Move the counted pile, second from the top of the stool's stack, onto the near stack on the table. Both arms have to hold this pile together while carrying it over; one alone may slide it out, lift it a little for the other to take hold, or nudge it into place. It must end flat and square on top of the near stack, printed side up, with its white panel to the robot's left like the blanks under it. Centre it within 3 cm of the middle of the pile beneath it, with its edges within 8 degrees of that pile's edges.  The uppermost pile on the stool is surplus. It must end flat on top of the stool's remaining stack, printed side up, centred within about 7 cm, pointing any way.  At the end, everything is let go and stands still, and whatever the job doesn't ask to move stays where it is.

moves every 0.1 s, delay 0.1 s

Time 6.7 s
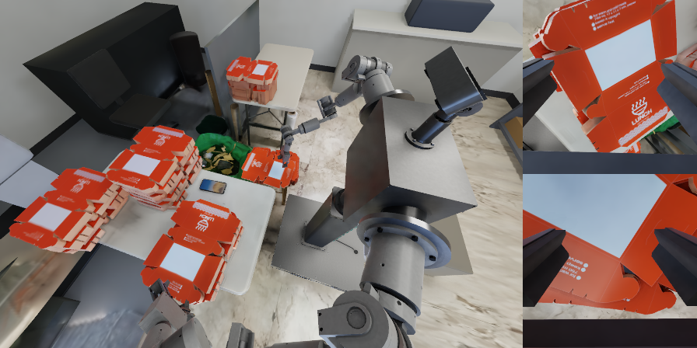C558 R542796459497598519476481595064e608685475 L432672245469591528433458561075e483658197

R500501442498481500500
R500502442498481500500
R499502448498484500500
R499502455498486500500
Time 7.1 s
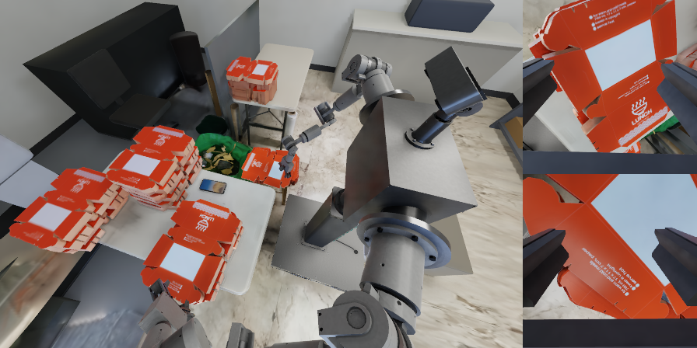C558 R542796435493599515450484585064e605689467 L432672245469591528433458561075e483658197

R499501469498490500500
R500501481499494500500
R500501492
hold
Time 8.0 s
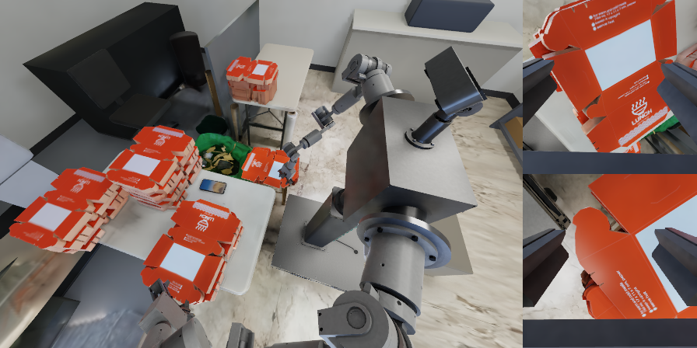C558 R542797421491599512438485577064e604690460 L432672245469591528433458561075e483658197

R531512470
R530520471500502499500
R527527474
R517531484500501500500
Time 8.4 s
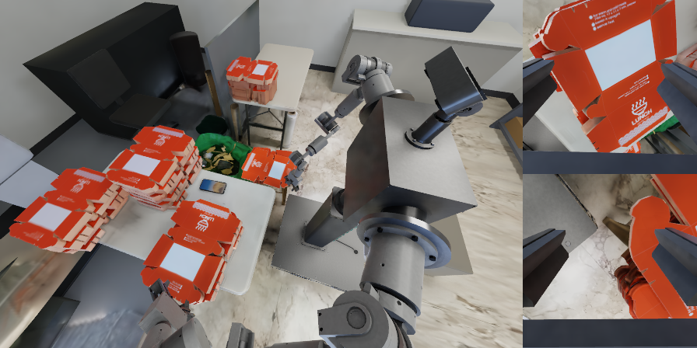C558 R554804410492599512441485579064e609692453 L432672245469591528433458561075e483658197

R507533493
R502523498
R500514502
R497506502
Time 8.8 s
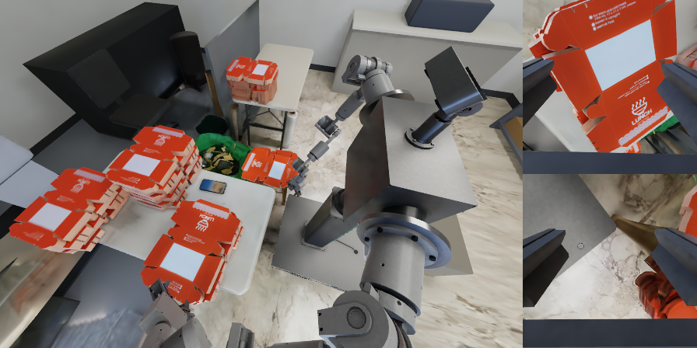C558 R559816408492599513441485580064e610693447 L432672245469591528433458561075e483658197

R496501505
R494500509
R492500512
R491500513
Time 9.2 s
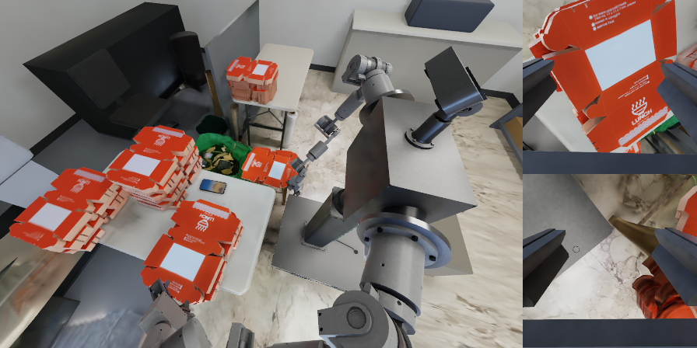C558 R557817409492599512442485580064e608693448 L432672245469591528433458561075e483658197

R491500513
R492500511
R495500508
R497500503
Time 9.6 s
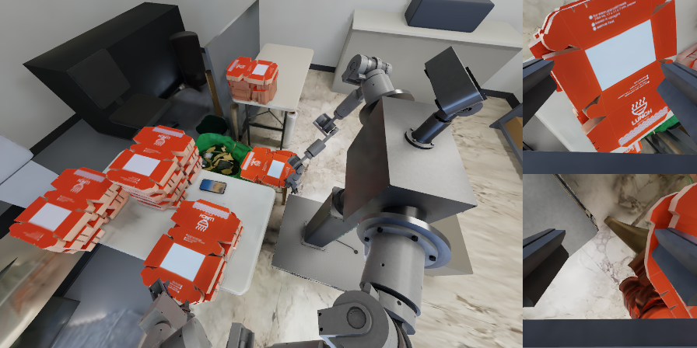C558 R554816413492599512442486580064e607693450 L432672245469591528433458561075e483658197

R499501501
hold
hold
hold
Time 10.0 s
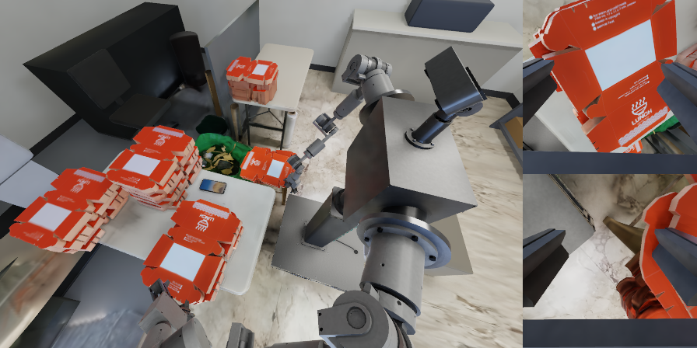C558 R553817414492599512442486580064e606693451 L432672245469591528433458561075e483658197

R497499504
R495500508
R491500513
R489500517
R487500519
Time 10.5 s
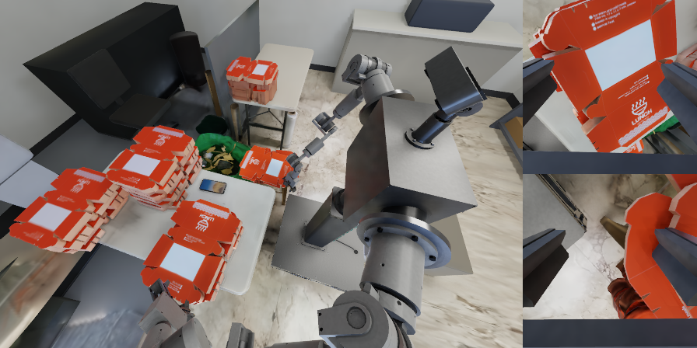C558 R550817418492599512442486580064e605692453 L432672245469591528433458561075e483658197

R487500518
R490499514
R493499510
R496501506504501503500
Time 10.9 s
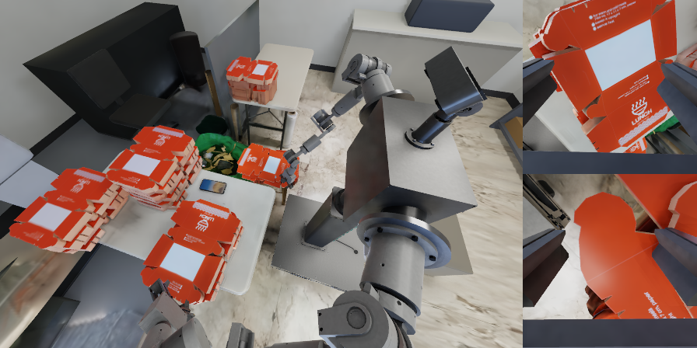C558 R546816424492599512442486580064e603691456 L432672245469591528433458561075e483658197

R498501503508501506500
R500502501512500509500
R500504501515499511500
R499505499516498510500
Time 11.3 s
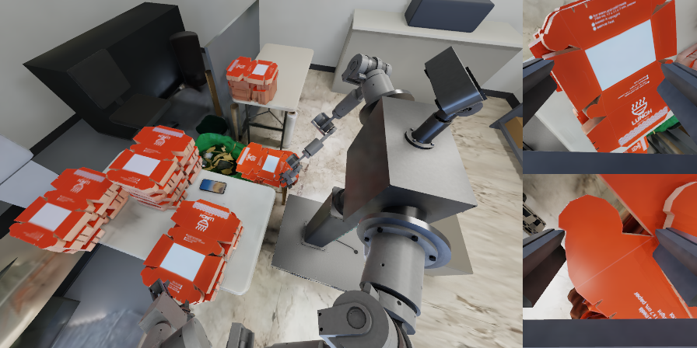C558 R543817427481595526446468578065e604692449 L432672245469591528433458561075e483658197

R498505499516499510500
R500503498511499508500
R498501498506499505500
R499500500503499502500
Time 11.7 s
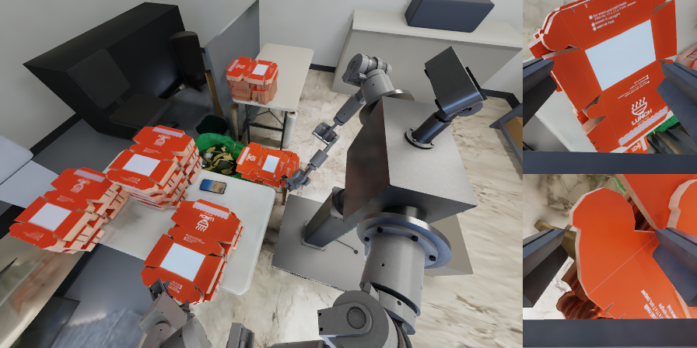C558 R544819427469585544451447569065e604693434 L432672245469591528433458561075e483658197

hold
hold
hold
hold
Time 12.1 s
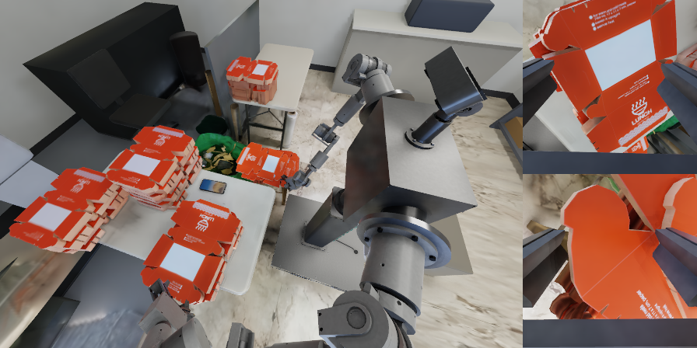C558 R543819428468583545451445568065e604693433 L432672245469591528433458561075e484658197

R500500500500500500460 L508504506501503500500
R499500500500500500460 L516509511503507501500
R501496498501500500460 L519518519505514501495
R504493495501500500460 L520524527508518501495
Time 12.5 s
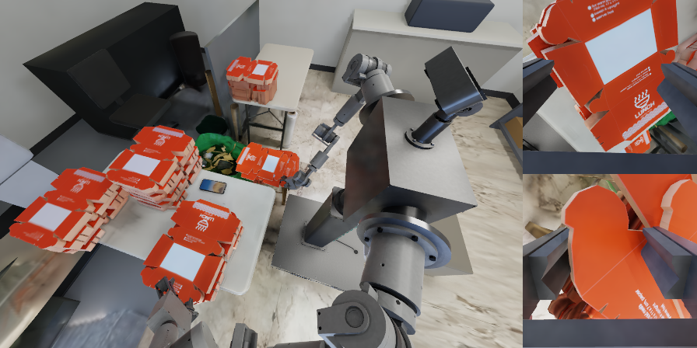C558 R543817428467583546451444567049e604693433 L435674249470589534439455565075e487662197

R504485494503501502460 L524528529509519502492
R503483495504500503460 L526531528508519502500
R505487496505499504460 L531534528508519501494
R508490497506499505462 L536535529509520501500
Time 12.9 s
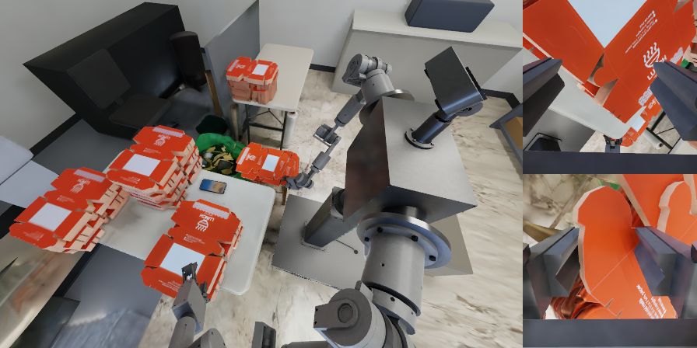C558 R544812427465579550453439563037e606693431 L446686261480583552462445574066e502673197

R511495498504499503466 L543535530509519501493
R512499500502498502469 L548536531508519501500
R518500502502497502470 L552534532508519501494
R524500503502495503471 L556531533509519500500
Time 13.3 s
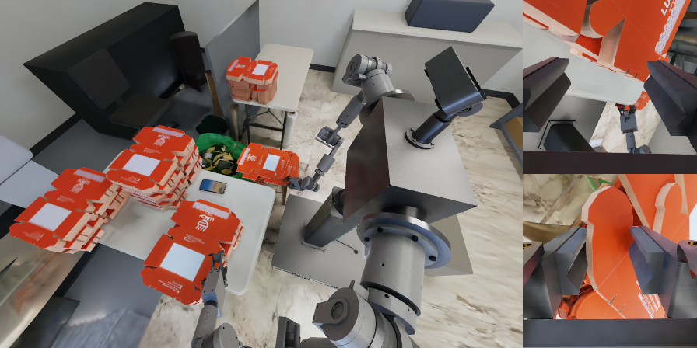C558 R549809427459574554454433558030e611693429 L464701275496575566488434574058e521683199

R526500505502495503472e530499502 L560528534509520500494
R526500506503495502490e530498499 L562525533508519501495
R526500505503495502474 L558519529507517501494
R525500506503495503474 L553515525507515501500
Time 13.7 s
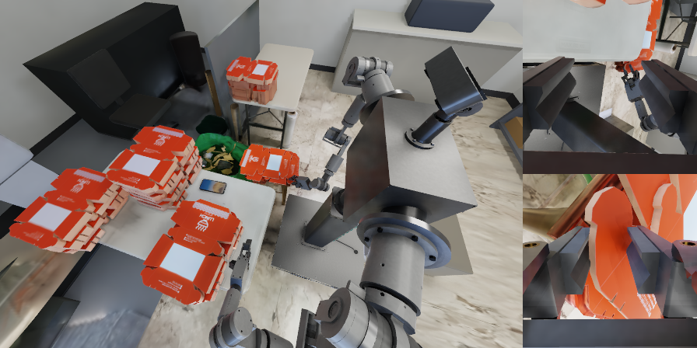C558 R559809429452570553452428551026e622693430 L490712289516566573510425566050e538688203

R525501507503495503475 L536509517505510500500
R524501507503494502490e526495498 L522505510502506500500
R524500507502494502490e529494501 L510502505
R525500508501495501490 L502500501e500498495
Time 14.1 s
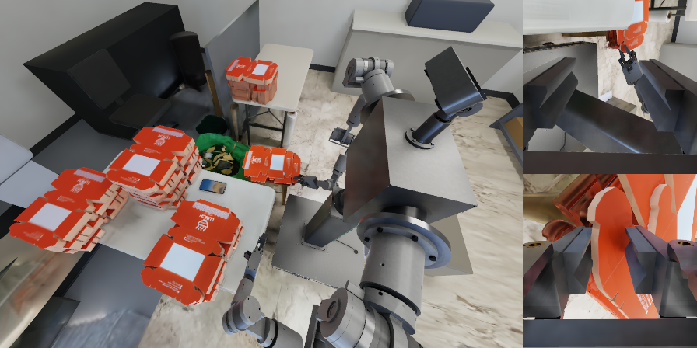C558 R569809432445565552451424543023e631691430 L503715296526562574520421559048e545689206

R524500510500495501490 Le499498494
R523500511500495501490
R524501512501495500490e525492506
R523501512500495500490e526491504
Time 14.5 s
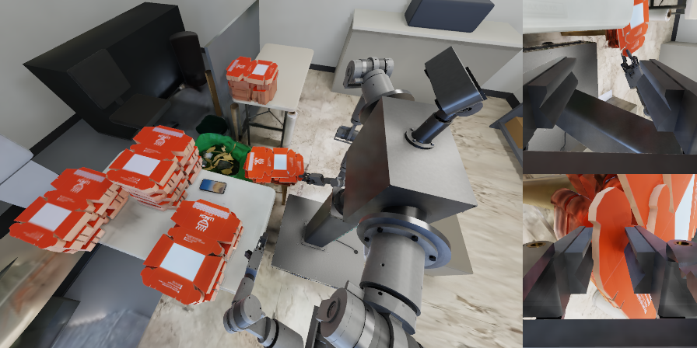C558 R579809437440564548449423538023e639689435 L504715296526562574520421558048e545689205

R524500512500495500490
R524500513500495501490
R522501513500495501490
R522501514501495500490
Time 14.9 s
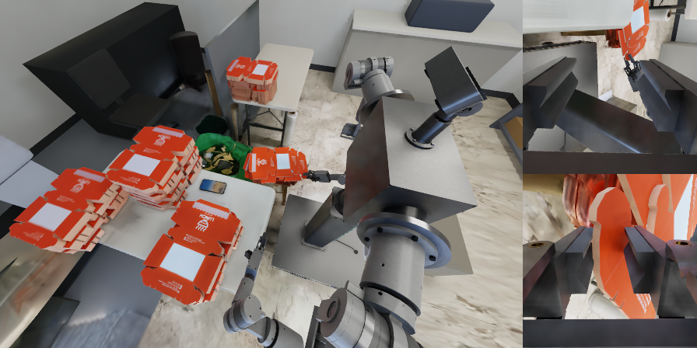C558 R588809442435563543446422533022e648686438 L504715296526562574520421558048e545689205

R516500510500496500490e516493500
R511500507e514493497
R506500504
R502501501
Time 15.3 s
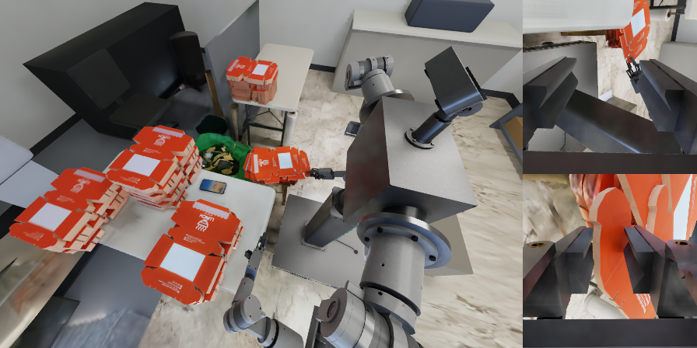C558 R594809446433563540445422530022e653684439 L504715296526562574520421558048e545689205

hold
hold
hold
hold
R501493499499500501490 L503503504500499499500
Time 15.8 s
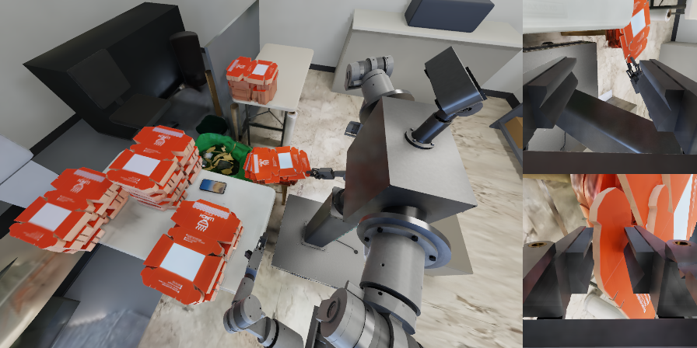C558 R594809446433563540445422530022e653684440 L504715296526562574520421558048e546689205

R500486499 L506506507500499498500
R502473499500499503490 L511512513500498496500
R503462497501499506490 L515516519501497495500
R509465489500499506481e525484502 L517517521501498494500
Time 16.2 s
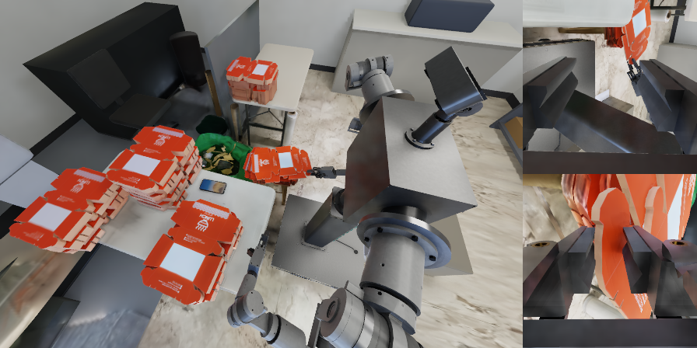C558 R595801444431561539447421531019e659681444 L507719300526561575516420559048e549690207

R513471481498499505483 L517517521500498494500
R520482475498499502485 L517516521500497495500
R523491472498499500486 L517516520501497495500e513499500
R523494470498499500486 L517517520501498495500e509498496
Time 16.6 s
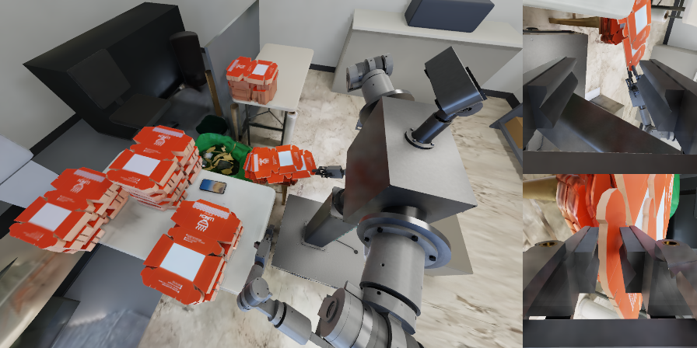C558 R602790437427558537452418532015e667675442 L515726310528557577507419558048e556691213

R523495470498499500490 L517517520500498495500
R522494470e510491474 L517516521500497494500
R521493471498500499490e511489474 L517517521500497494500
R521493471497499499490 L517517520500497495500e504498496
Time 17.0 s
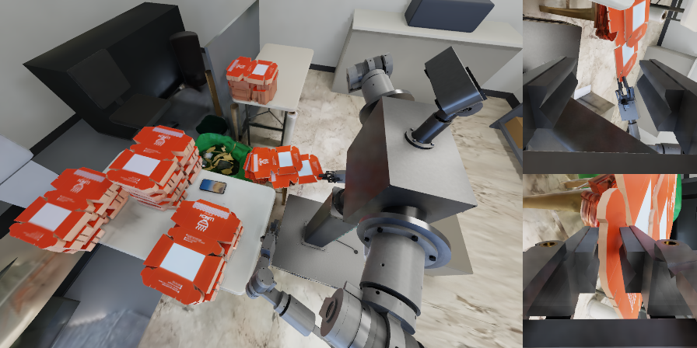C558 R611788424427559535451420534015e671673433 L522734319530555578498419558048e561690215

R521493472 L517516521501497495500e500498492
R521492472498499499490 L517517519501498495500
R521491472497499499490 L516517520500498494500
R521490473497499499490 L516516521500498494500e499500502
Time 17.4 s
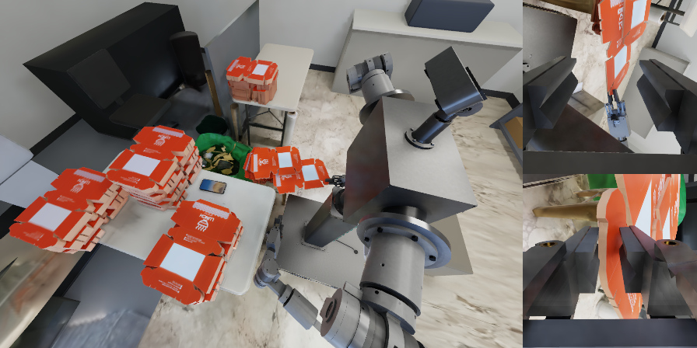C558 R621785412427561532450422537015e674669425 L529741327531552580488419557048e563690215

R520488473497499499490e510485480 L517516521501497495500e497499497
R519483475e512482480 L517516520501497495500
R518478477498500501490 L516517520500497495500
R515474482497501503490 L516516522500498495500e496501505
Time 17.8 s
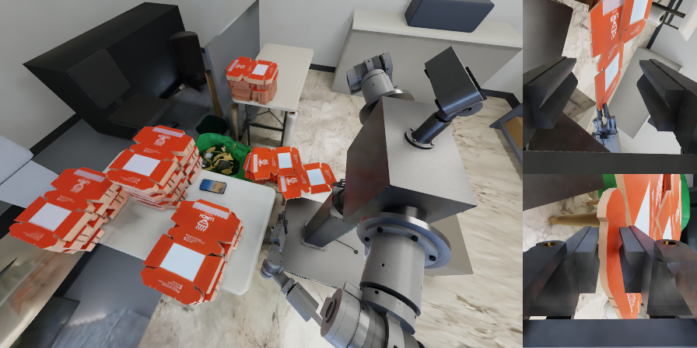C558 R630779401428563528449423540014e678663418 L536749336532549581479420556048e564690217

R513471485498500504490 L516516521500498494500e491501501
R510468488498501505490 L516516520501497495500
R508467490498502506490e512481490 L515516520501497495500
R505466493499502507490e510482488 L517515522500498494500e492502508
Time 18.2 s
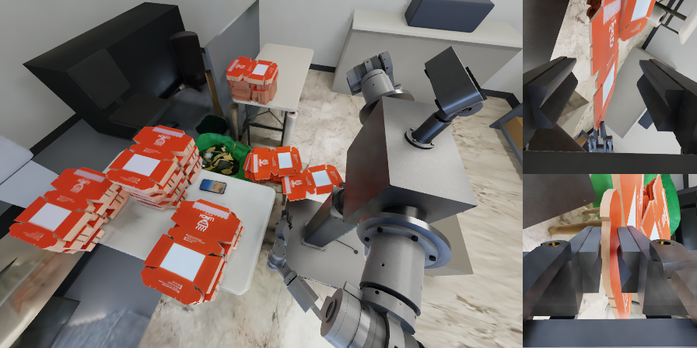C558 R635766395424559527455422544010e683657415 L543757345533546583471422555048e563690221

R503465495500502507491 L516516522500497495500e488502506
R499465498497502503492 L514514519501498496500
R496465501495501500493 L512512516501498496500
R498475504495500499494 L508508512500498497500
